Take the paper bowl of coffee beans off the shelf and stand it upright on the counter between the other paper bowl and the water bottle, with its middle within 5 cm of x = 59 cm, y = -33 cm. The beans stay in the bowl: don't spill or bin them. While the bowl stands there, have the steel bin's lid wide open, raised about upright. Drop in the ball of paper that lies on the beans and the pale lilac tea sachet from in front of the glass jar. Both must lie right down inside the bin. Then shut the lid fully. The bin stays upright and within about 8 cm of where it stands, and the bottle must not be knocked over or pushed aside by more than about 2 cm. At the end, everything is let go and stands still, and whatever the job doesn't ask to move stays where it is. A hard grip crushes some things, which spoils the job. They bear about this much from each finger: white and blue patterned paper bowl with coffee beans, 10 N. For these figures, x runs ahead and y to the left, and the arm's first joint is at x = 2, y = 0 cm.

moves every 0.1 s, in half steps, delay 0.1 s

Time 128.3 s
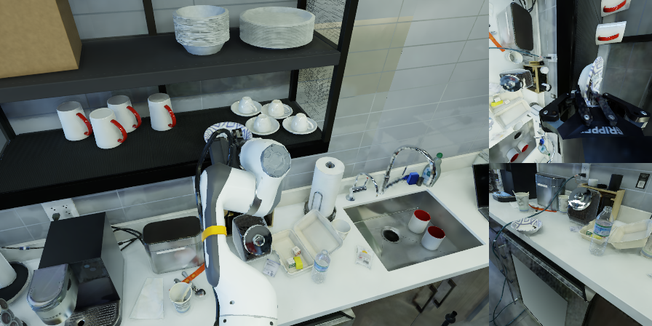C538 R490644454472552581483414549019e500678301

R553514375500492500500
R557524374500490500500
R559532375500488502500
R559554389499488504500
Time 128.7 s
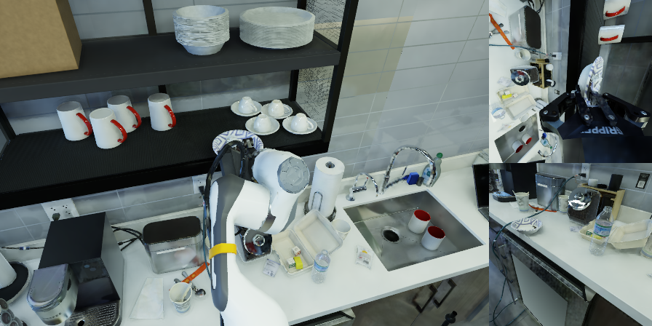C538 R498643439472553580481415549019e502673286

R559570401501488504500
R557594423501488504500
R556612439503488505500
R557630457503490505500
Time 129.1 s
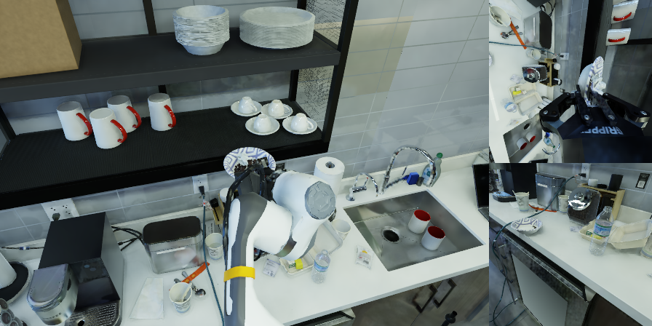C538 R508651426469555578479416550019e504671271

R558642470505492505500
R557650478505492505500
R557652480507492505500
R557650480507492505500
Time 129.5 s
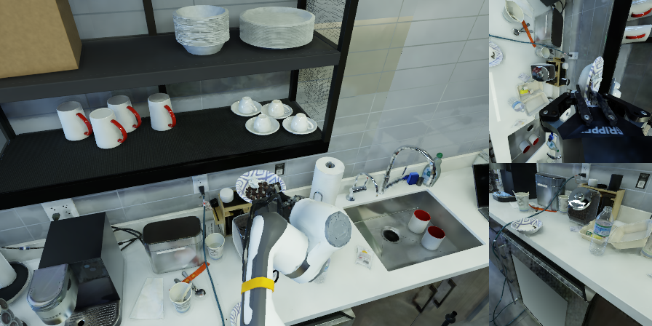C538 R518675423467556576477417551019e505672264

R555646479507494505500
R551642479509494506500
R546640480509494506500
R544640480509494506500
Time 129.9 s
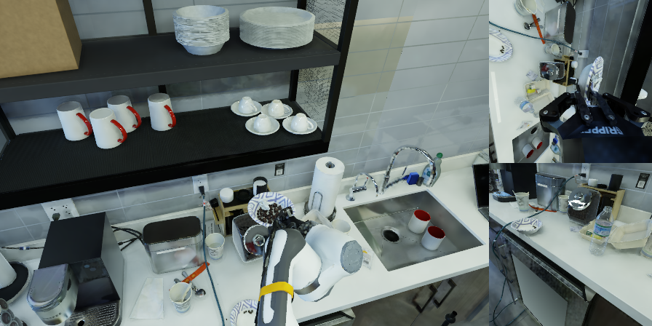C538 R527695422465556575476417551019e507672263

R546640480509494506500
R548640482507496505500
R551642487508496503500
R552644493508498503500
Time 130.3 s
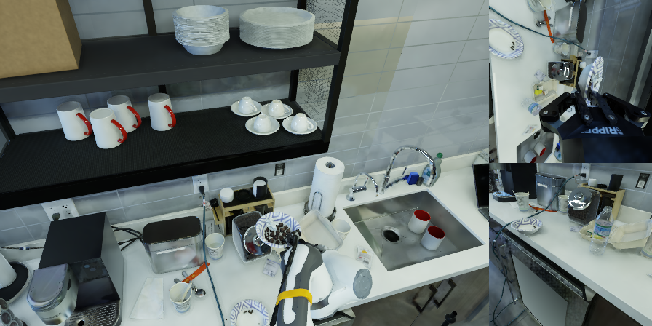C538 R534717418461555574475417549019e509672263

R553648497506498501500
R555650500
R555650500504498501500
R553650499
